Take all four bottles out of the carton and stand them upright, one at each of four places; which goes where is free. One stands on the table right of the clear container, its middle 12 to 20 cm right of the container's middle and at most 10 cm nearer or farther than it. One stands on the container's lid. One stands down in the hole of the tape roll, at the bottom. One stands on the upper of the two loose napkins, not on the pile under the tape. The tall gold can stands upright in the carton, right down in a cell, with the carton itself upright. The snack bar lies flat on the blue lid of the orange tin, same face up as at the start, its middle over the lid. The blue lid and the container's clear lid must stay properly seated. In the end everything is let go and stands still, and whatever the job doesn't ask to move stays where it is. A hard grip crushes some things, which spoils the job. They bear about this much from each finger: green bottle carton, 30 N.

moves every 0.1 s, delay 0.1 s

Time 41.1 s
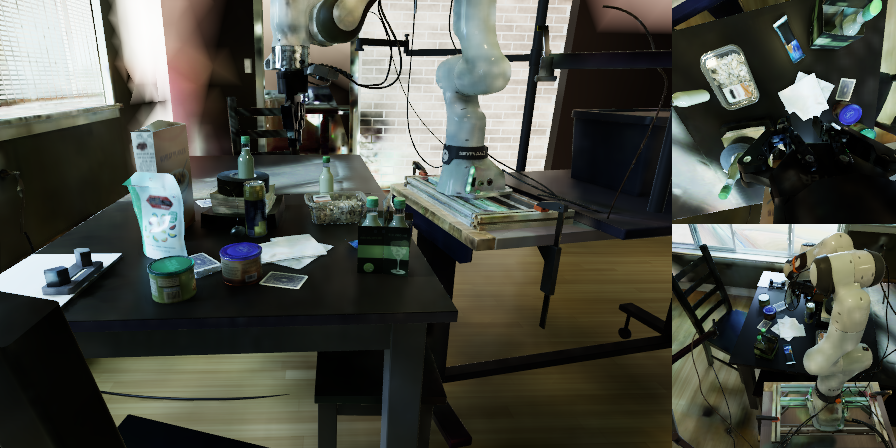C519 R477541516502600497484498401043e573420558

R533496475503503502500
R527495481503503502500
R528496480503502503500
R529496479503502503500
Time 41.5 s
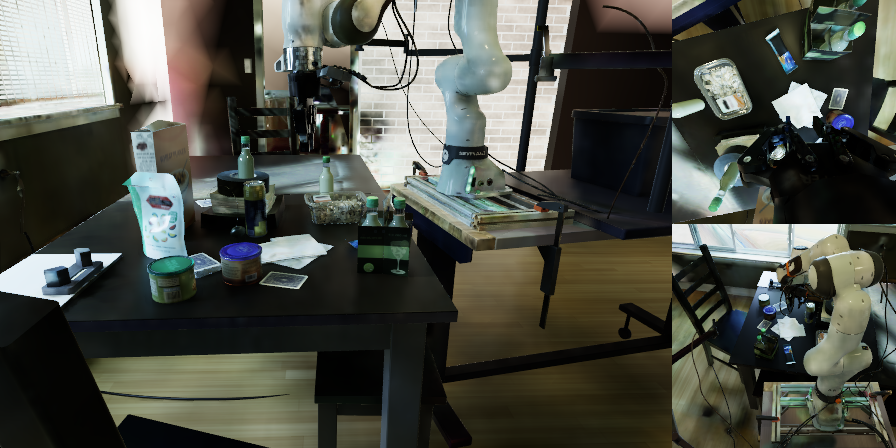C519 R485543507502600498484498401043e576419557

R533497474503502503500
R526495481503502502500
R527495480503502502500
R527496479502503503500
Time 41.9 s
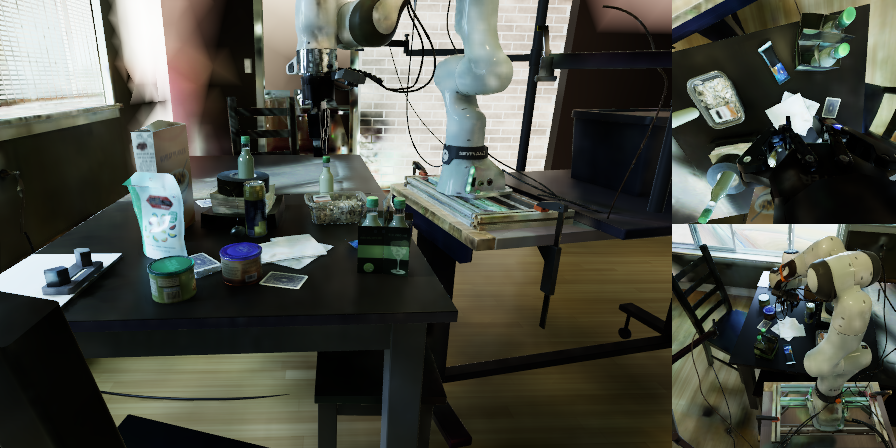C519 R493544499502600498485498401043e578419556

R531497475502503503500
R525496481502503503500
R526497480502502503500
R527497479502502503500
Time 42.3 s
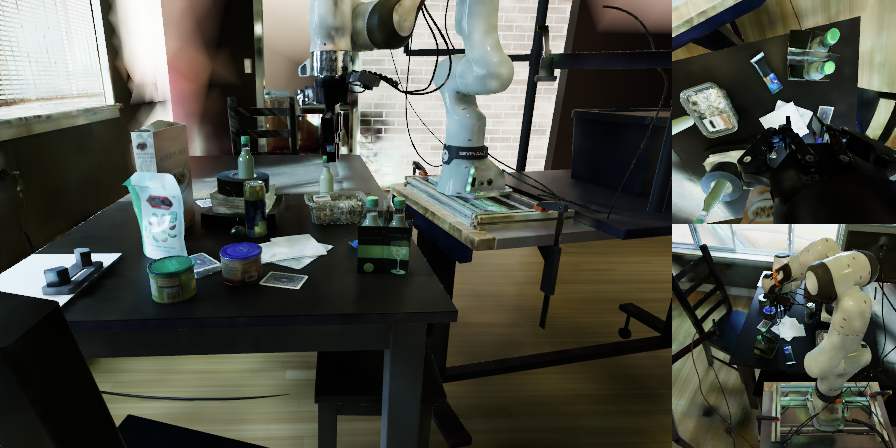C519 R500545490502600498485498401043e580419555

R530499474502503502500
R524498480502503502500
R524501479502503502500
R524505477502502502500
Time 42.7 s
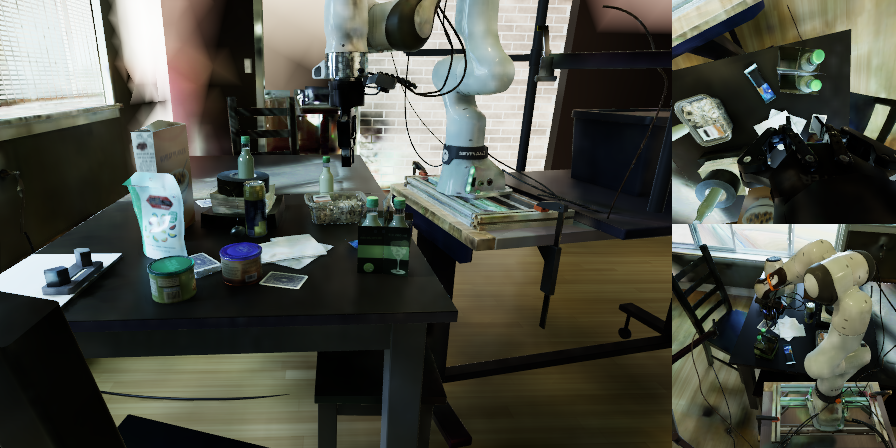C519 R508547482502600498485499401043e581419553

R526508475502502502500
R521508479502502502500
R516511483502502502500
R510513488502502503500
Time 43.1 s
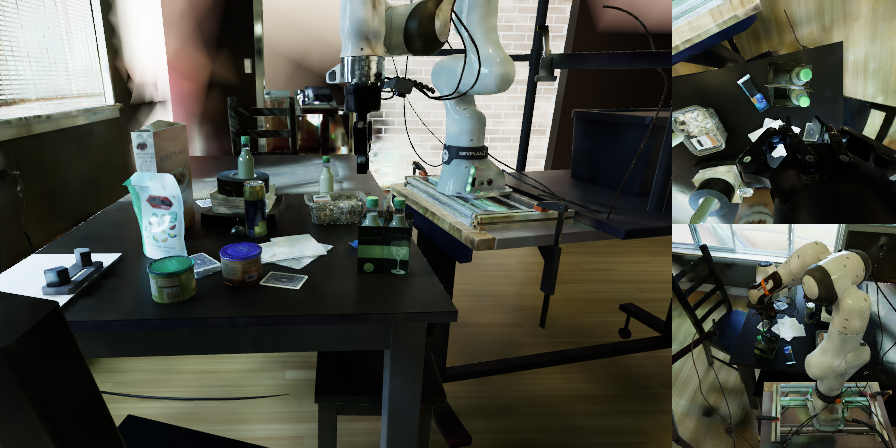C519 R516549475502600498485498401043e581419551

R507514491503502503500
R506513493503502503500
R505510494502502502500
R504508494502502502500
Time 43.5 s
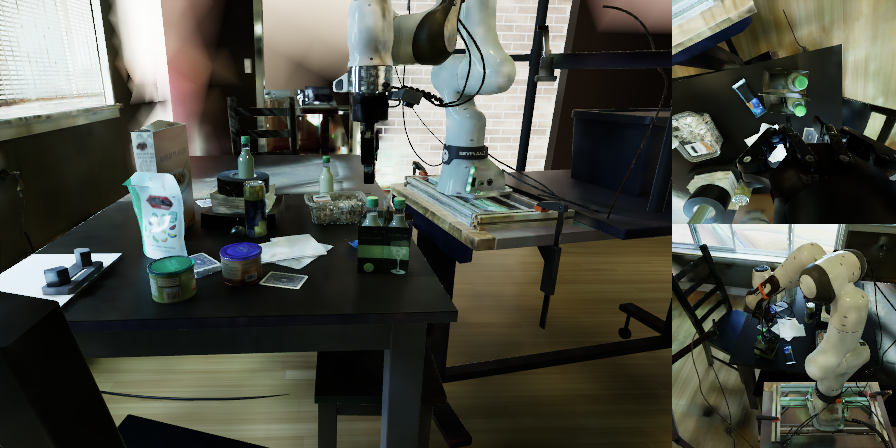C519 R519554471502600498485499401043e578420549

R503506495502502502500
R503505496502502503500
R503504495502502503500
R503504496502502503500
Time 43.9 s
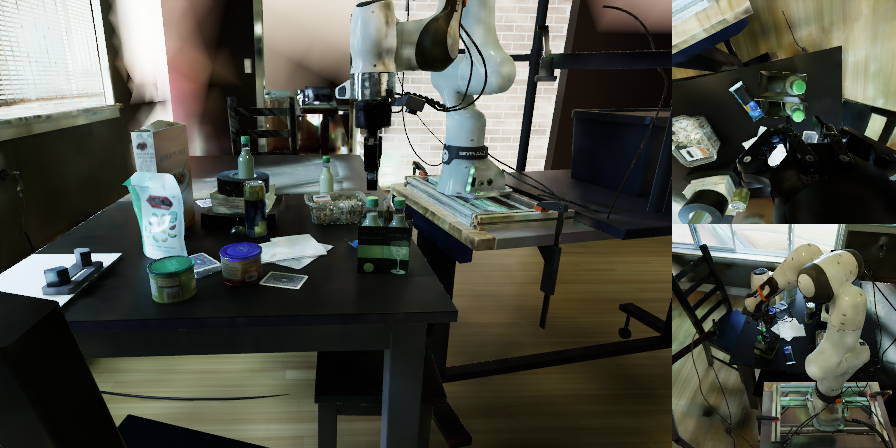C519 R521556470502600498485498401043e577421547

R502502497502502502500
R500500499502502502500
R499498500502502502500
R498497500502502503500
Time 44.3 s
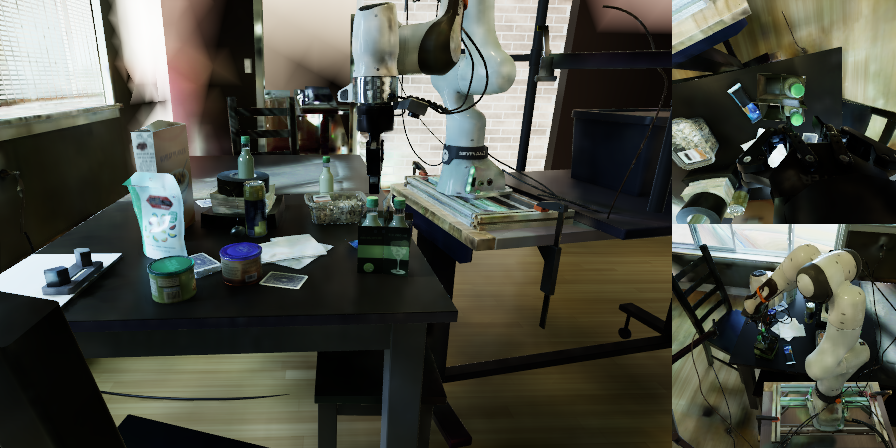C519 R522558469502600498485499401043e576422546

R498497500502502503500
R499497500502502502500
R499497499
R499497499
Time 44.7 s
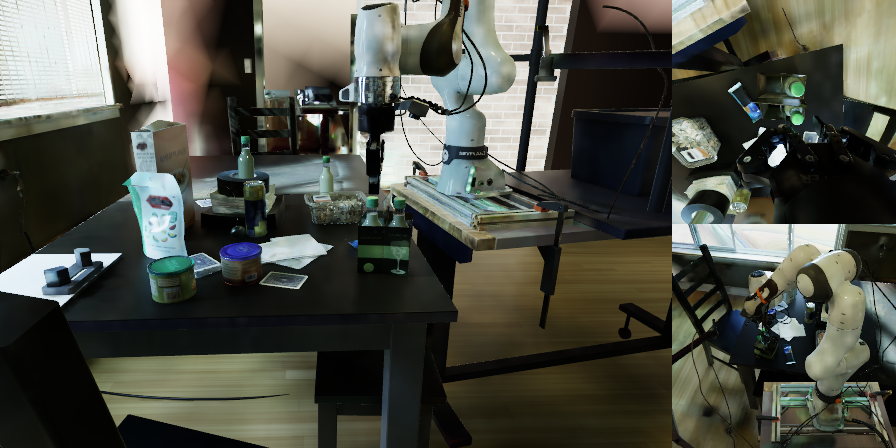C519 R521558469500600500484500401043e576422546

R499497500
R500498501
R500498501
R501499502
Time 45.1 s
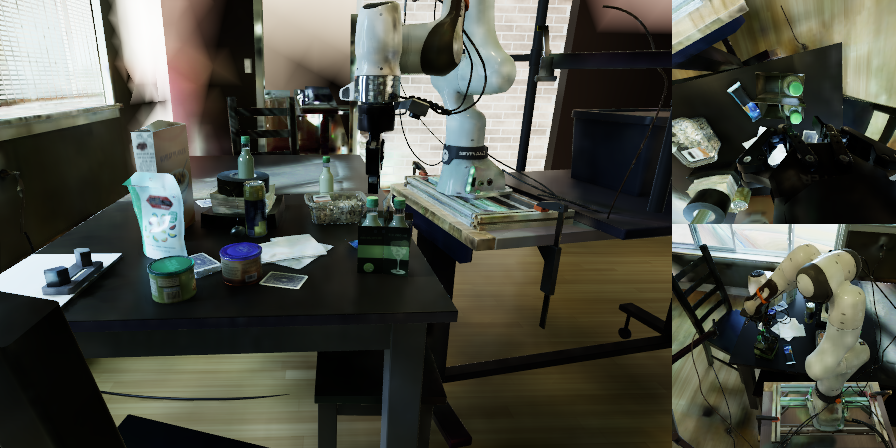C519 R521557468500600500483499401043e576422546

R501499502
R501499502
R501499502
hold
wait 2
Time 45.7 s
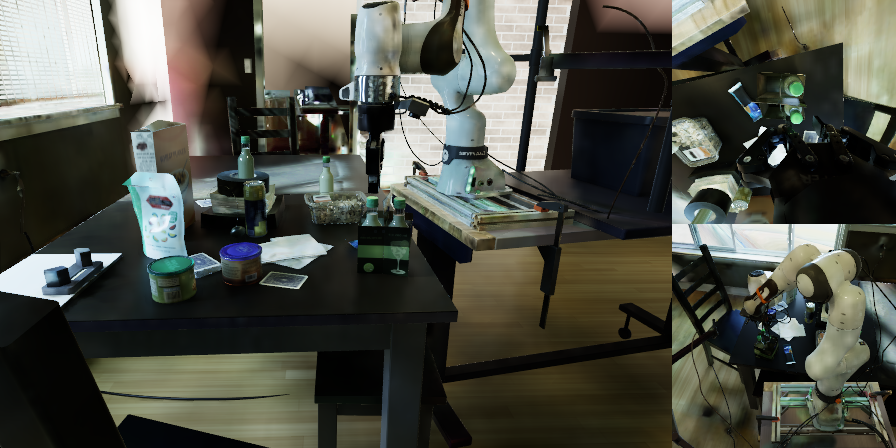C519 R521557469500600500483500401043e576422546

R500507502
R499512503
R499517503
R499520504
R499521503
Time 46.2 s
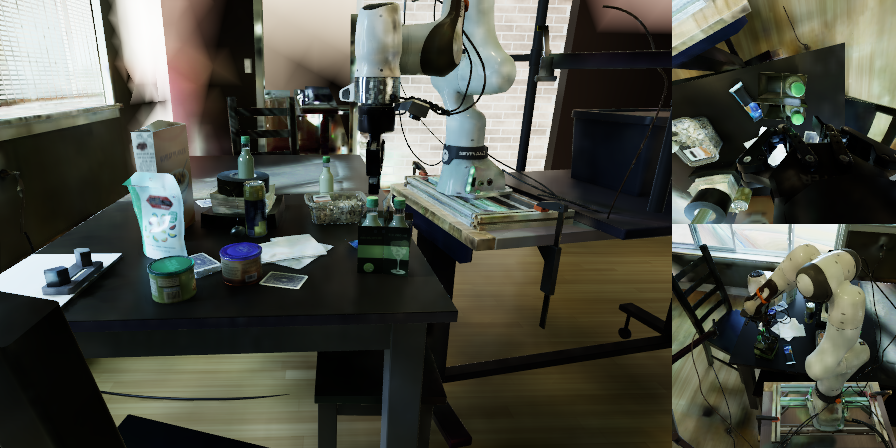C519 R522558469500600501484501401043e576422546

R497521502
R497520501
R496519501
R496519501
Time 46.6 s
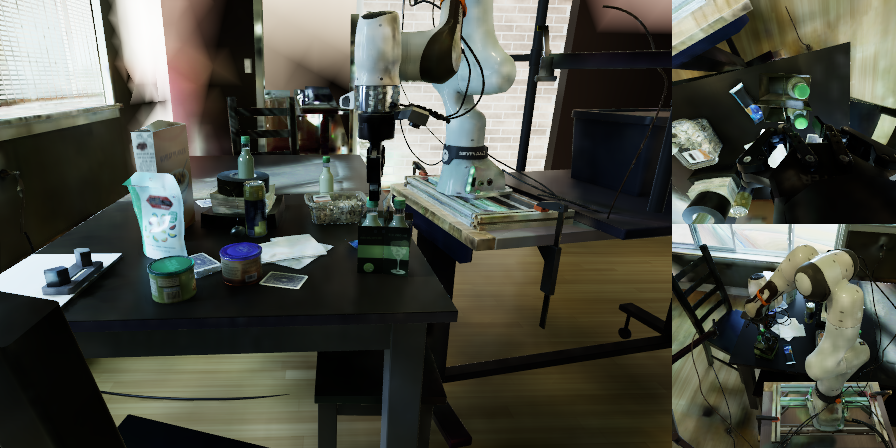C519 R522562470501600502484502401043e574423545

R497516501
R497513500
R497510500
R497508499497500502500
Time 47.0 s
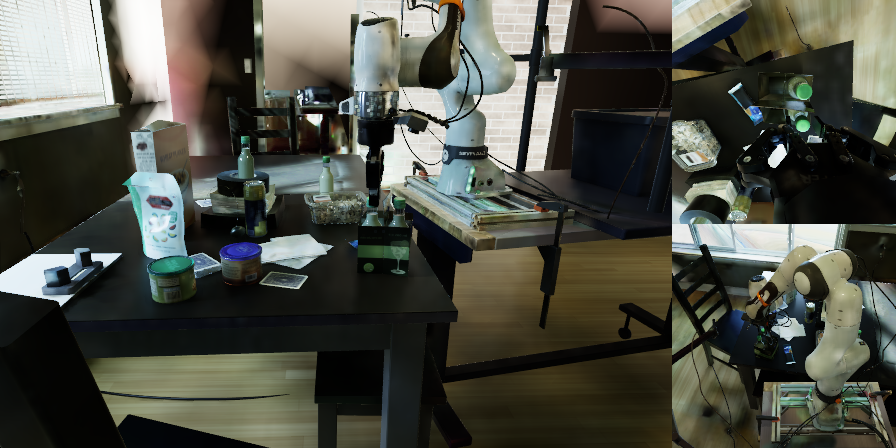C519 R522564471501600502484503401043e572423544

R497508499497500502500
R497508500
R498507501
R499505500
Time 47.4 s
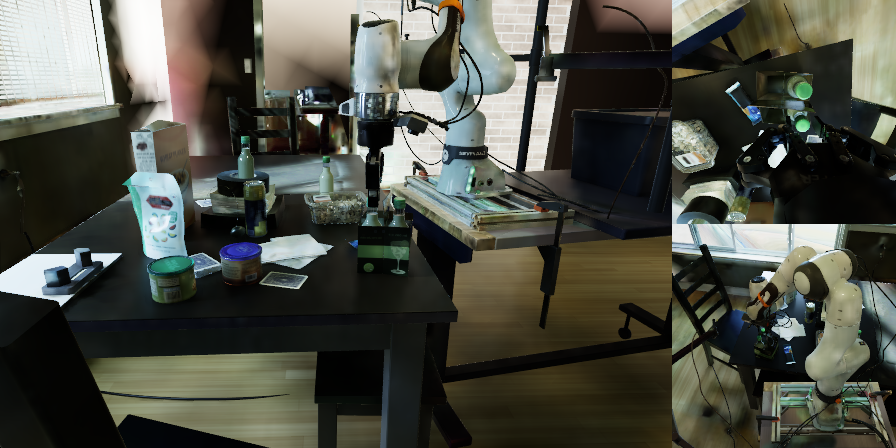C519 R521565470500600501484501401043e572424544

R499502499
hold
hold
hold
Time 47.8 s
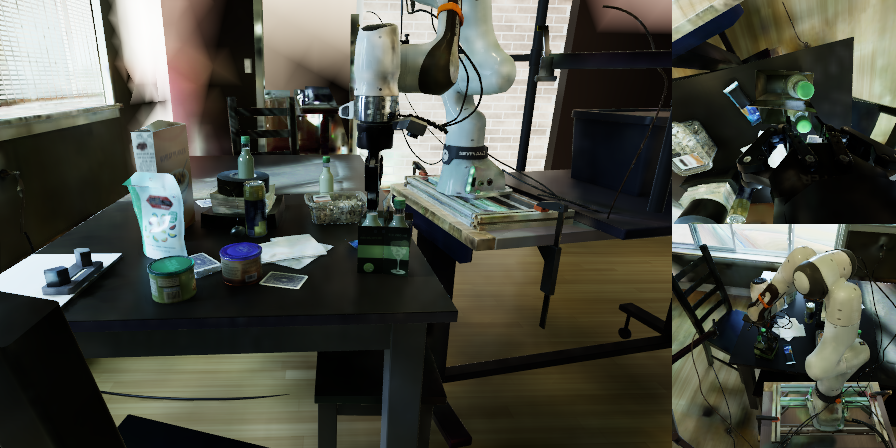C519 R521567471500600500484500401043e571424543

R500499500501500500460
R500499500501500500460
R500499500500500500460
R500499500500500499469
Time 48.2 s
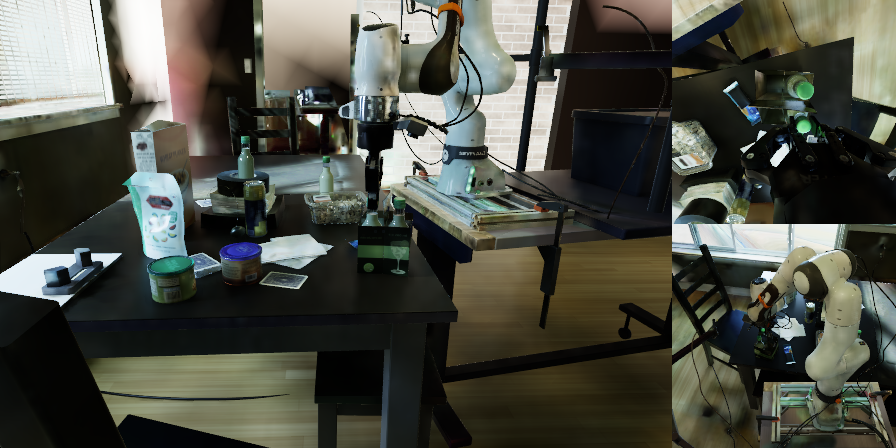C519 R521567470499600500484500401029e572424543

R500499500500501499473
R500499500500500499473
R502484504500500499474
R504469508
R504453509
R504441508
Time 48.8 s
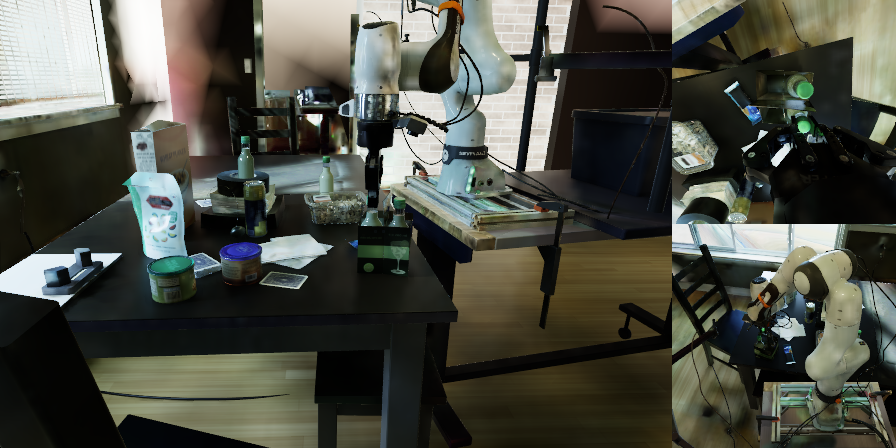C519 R521564471499600500483500401026e573423544

R505435506
R506434505
R507434503
R507435502
